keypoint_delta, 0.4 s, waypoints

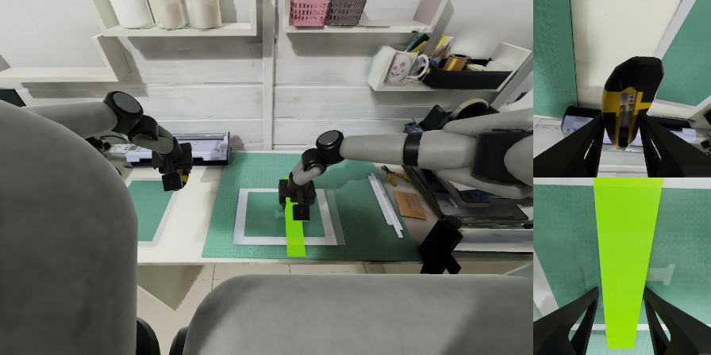R 88 530 387, -2 100 0, -100 -2 0, 56. L -262 437 450, -6 96 26, -97 0 -25, 41. Base. Camera 547, 0 72 70, 100 0 0

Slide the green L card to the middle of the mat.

R541500514505500501496500501 L500500500539500510460500490 B500500499
